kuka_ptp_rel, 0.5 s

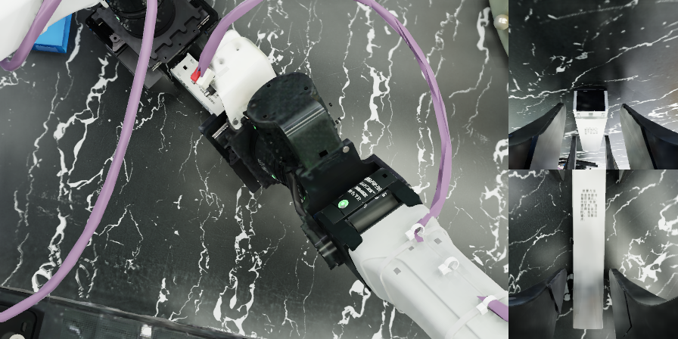R joints 48 103 54 3 -6 -6, 281 28 33, 39 59 -71, 84 -55 0, 44. L joints -22 122 90 -59 6 -78, 339 113 21, -6 -10 -99, 84 -54 1, 52. Camera 143 -9 767, 13 3 -99, 22 -98 0

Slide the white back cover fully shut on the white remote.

R: PTP_REL {A1 0.09, A2 -0.19, A3 -0.02, A4 -0.06, A5 0.06, A6 0.05}
R: GRIP(44.2)
L: GRIP(52.3)
